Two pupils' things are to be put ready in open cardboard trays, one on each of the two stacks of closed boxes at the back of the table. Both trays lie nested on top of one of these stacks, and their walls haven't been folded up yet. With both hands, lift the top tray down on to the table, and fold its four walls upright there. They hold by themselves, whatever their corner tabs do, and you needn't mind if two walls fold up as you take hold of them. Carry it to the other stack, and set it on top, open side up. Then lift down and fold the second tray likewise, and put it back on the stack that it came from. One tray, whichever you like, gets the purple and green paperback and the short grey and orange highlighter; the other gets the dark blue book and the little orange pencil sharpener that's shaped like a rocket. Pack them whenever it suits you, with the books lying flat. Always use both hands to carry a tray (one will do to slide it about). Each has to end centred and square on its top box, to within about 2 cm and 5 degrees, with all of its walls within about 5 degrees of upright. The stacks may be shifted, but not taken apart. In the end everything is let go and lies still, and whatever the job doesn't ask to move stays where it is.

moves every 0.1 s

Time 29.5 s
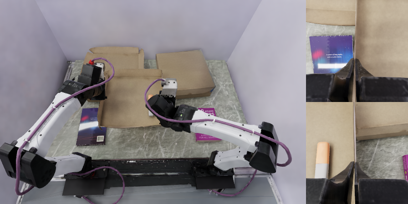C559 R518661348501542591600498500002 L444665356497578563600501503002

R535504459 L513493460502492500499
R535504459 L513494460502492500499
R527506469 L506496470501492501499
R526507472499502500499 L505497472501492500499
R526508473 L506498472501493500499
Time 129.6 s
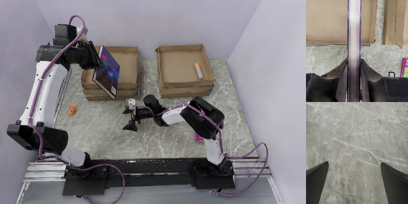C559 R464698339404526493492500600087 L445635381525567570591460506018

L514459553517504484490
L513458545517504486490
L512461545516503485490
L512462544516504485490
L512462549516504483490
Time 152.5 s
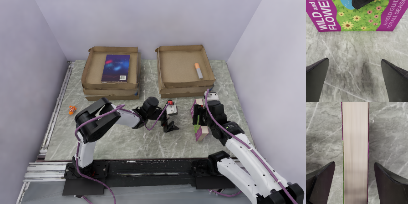C559 R566688342498567574600500503065 L539698339596527502503499400087

R502501500
hold
hold
hold
R500501499500500500460 L500502500500499500476
R500501499500500500460 L500501500500500500476
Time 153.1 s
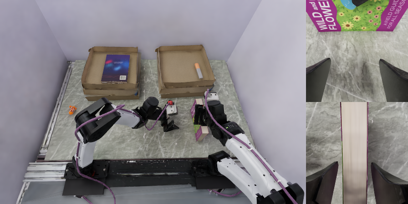C559 R566688342498567574600499503041 L539698339596527503503500400073

R500501499500500500460 L500501500500500500482
R500499500500500500472 L500502500
R500499500500500500473 L500502500
R500499500500500500473
hold
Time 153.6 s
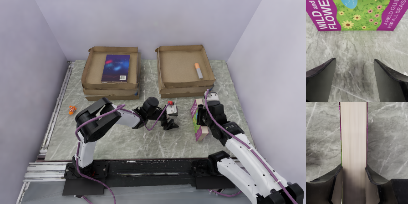C559 R566688342498567574600499503028 L539698339596528503503499400063

R500491494497499500490 L486502503498495502500
R501483488493499499490 L471504506496489505500
R501477483491498499490 L460505508495486507500
R496464488493497502490 L455496511495484506500
R491453496497496506490 L457485512497485504500
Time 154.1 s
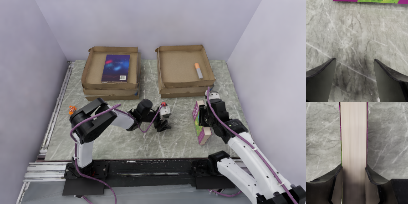C559 R567684337499574568600497504028 L528704341593536512515495401063

R487449502500495508490 L460484509497486503500
R487445507502496511490 L460490505496487504500
R489446509502497511490 L460495503494488505500
R491445510502498512490 L458497502494488506500
R491455508502498510490 L468496502495491505500
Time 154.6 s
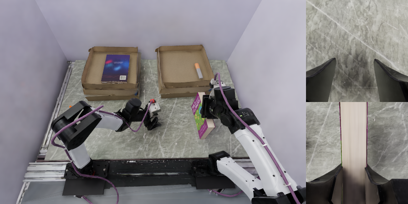C559 R565667340492574567600506505028 L513702344588541524529493405063

R491456510504498510490 L471496500495491504500
R490456511505498510490 L472497499495492504500
R490450514506498511490 L467499498494491505500
R490444518508499512490 L465498500494490505500
R489444521509499512490 L466496500495490504500
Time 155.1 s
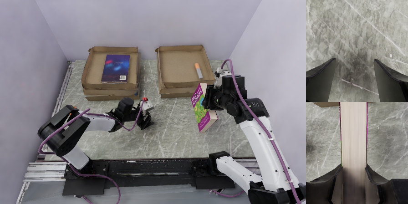C559 R564654344487571569599514505028 L502702345583546531539492408063

R489448524509499512490 L466498499495491504500
R487451526509499513490 L465500498494491505500
R487452526510499513490 L465500498494491505500
R485453532510499514490 L463500498495490505500
R483454538511499515490 L461500497495490505500
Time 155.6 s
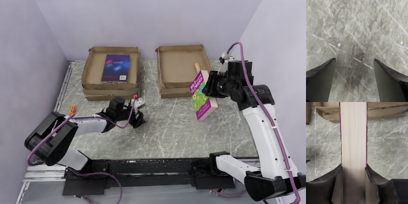C559 R562643353481567572598521506028 L490701346577551539550490414063

R482455544512499516490 L458501497495489506500
R484461536511499514490 L469501497495492505500
R483464539512499514490 L468501496496492505500
R481465543512499515490 L466502496495492506500
R479467550511498516490 L459502497495491506500
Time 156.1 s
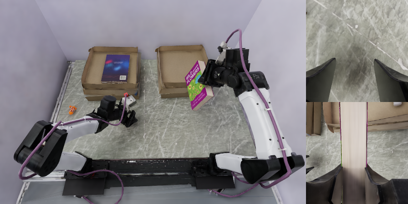C559 R558641366476565572595530505028 L478701348569556546561489422063

R478468556511498516490 L457500499496490506500
R477468556511498517490 L457501498496490506500
R477466554512498517490 L459502496495491506500
R477464554512498517490 L459502496495490507500
R477463554512498517490 L458502496495490507500
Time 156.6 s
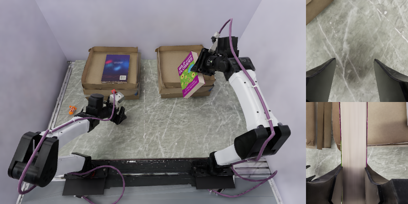C559 R552643384469563571592540504028 L462700351558560555573491433063

R477463554511498517490 L459500497495490506500
R477464553511498517490 L459499499496490506500
R477464552511497517490 L460497501496490506500
R478464552511497517490 L461494504497490506500
R482463538511497515490 L473491504499494504500
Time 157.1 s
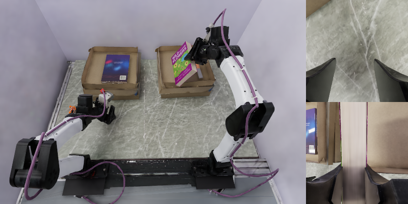C559 R546644402463559571587549504028 L446702351545567559583492446063

R483461536513497514490 L476487506500494504500
R484459534514497514490 L477487506501495504500
R483455541516497514490 L472487507500493504500
R482456546517497514490 L469487509501492505500
R484469546515497513490 L464487509500490505500
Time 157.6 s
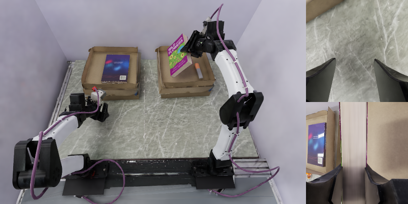C559 R543643415459553574583556506028 L436701353536570562589495454063

R485480543513497512490 L460488509499489506500
R486485539512496511490 L459489508498489506500
R488492529510497510490 L457491508497488506500
R490495521508497509490 L456494507496488506500
R492492514508497509490 L459494506496489506500
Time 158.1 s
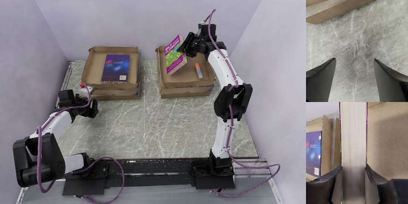C559 R540653425457552574581559505028 L419699357521572566595500470063

R493496510506497508490 L458494506496488506500
R493504508504497507490 L457493506496488506500
R494506507502497507490 L459492506496488506500
R494502507503497507490 L457492506496488506500
R494495507504497507490 L460492505496489505500
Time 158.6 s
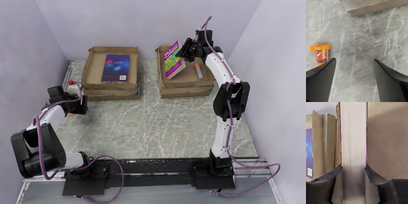C559 R540663425457556571581559502028 L404699359505576565599505486063

R494489507505497507490 L462493504496489505500
R494483508506497507490 L471494502496492504500
R494486507505497507490 L477493502497494503500
R495488506505497507490 L481493503498495502500
R495489505504498507490 L481492504499496502500
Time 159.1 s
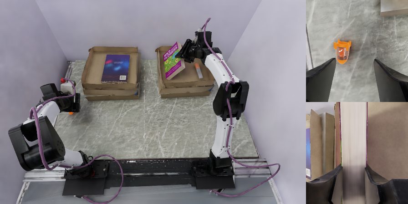C559 R540665426457556571581559503028 L394699360496578563600508496063

R495491505504498507490 L483492504499496502500
R495491504503498507490 L486492504499497501500
R495491504503498506490 L487491504
R496492503502498506490 L488491504499498501500
R496493503502498506490 L488492503499497501500
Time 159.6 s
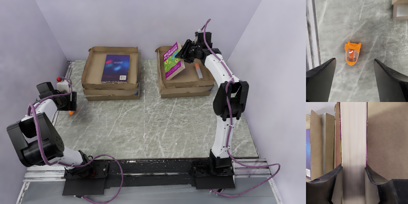C559 R540665426456555571580560503028 L389698362493578562600509500063

R496494503502498506490 L490492502
R496494503502498506490 L493493501
R495494503502498505490 L494493501
R495493503502498505490 L496493501
R495493503502498505490 L497493501
R495493503502498505490 L497492501
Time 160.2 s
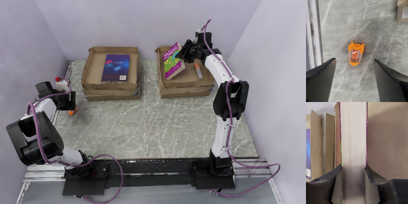C559 R540666426456555571580560503028 L388698362492578561600509501063

R495493503502498505490 L497492501
R495493503502498505490 L497493501
R496494502501498504490 L499497499
R497494501501498503490 L500500498
R498493500
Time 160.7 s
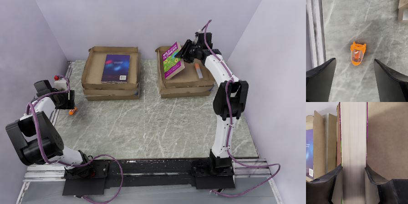C559 R539666427453553571578563504028 L387697362492579561600509502063

R498493500
R498493500
R499493500
R499494501
R500494501
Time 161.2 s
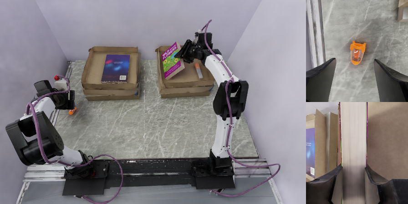C559 R539665427452552570577564505028 L387697362492579561600509501063

R500494501
R500494501
R500496500
hold
hold
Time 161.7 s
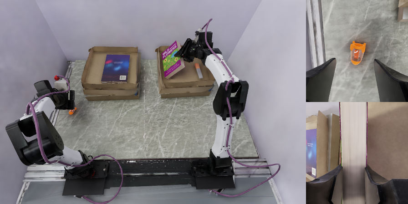C559 R539664427452552571577564506028 L387697362492579561600509501063

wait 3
R505505503503500500532 L501508500498505499500
R509510506506499500532 L501517499495510498500
R514520506506499500530 L500525500492510497500
R521532503 L500529501491509495500
R524537499499499499500 L503526500492507494500
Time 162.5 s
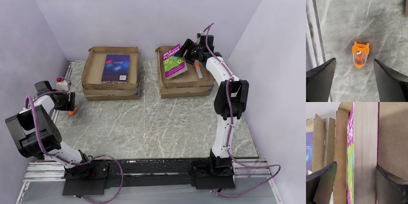C559 R542669429452548573576565507059 L385703362496583556599509494063

R522537496498498498500 L504522500494505494500
R520535494497497497500 L505518499495504494500
R519537493496497497500 L506517499495503494500
R520537490493498497500 L506517499495502494500
R522538487490499498500 L507517498495502494500
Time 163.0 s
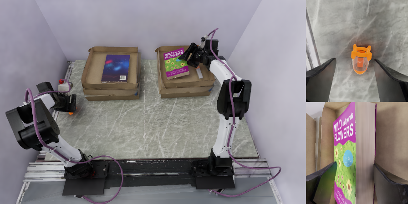C559 R549673429452549573576565506059 L384710362500586551600505492063

R519523483490499498500 L507513498496502494500
R515510478489499498500 L507509498497502495500
R509494477491498498500 L507505499499501496500
R505477478494497498500 L507503499499501496500
R504466481498497498500 L507503498499501496500
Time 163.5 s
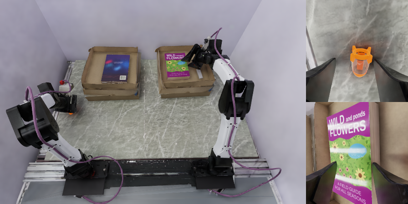C559 R553673426452554569575566501059 L384711362501587549600504491063

R505456479502498497500 L507503498499501496500
R506456475503498497500 L506503498499501496500
R507467476501499497500 L505503498499501497500
R507476469499499497500 L504503498
R508487465496499497500 L502502499
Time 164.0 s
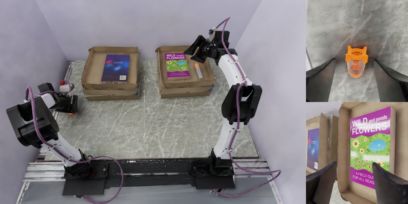C559 R553656421451548573575566507059 L386712362504587549600501490063

R508494461494499497500
R508503466493499497500
R508507470494499497500
R507511474494499497500
R507513474494499497500
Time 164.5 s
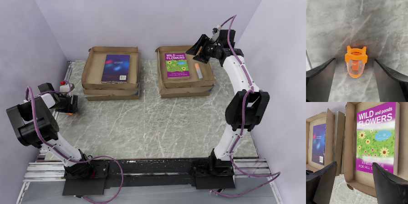C559 R553649414451548573575566507059 L386712362505587549600500490063

R507510476494499497500
R507509478495500497500
R507509479495500497500
R507511479495500497500
R507511480495500497500
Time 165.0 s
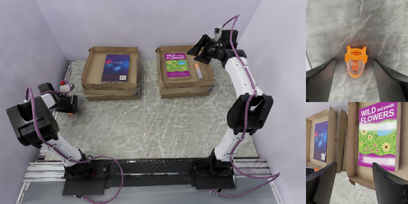C559 R554646410451547573575565508059 L386712362505587549600500490063

R507513482495500497500
R507514484494500497500
R507516486494500497500
R507518488494500497500
R506518488494500497500
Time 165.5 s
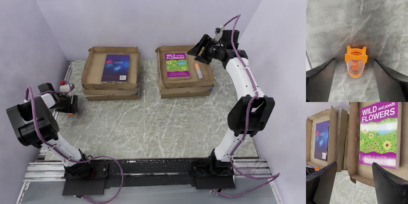C559 R554645409451547574575565508059 L386712362505587549600500490063

R506518488494500497500
R506516490495500498500
R504510493497500498500
R503504497
hold
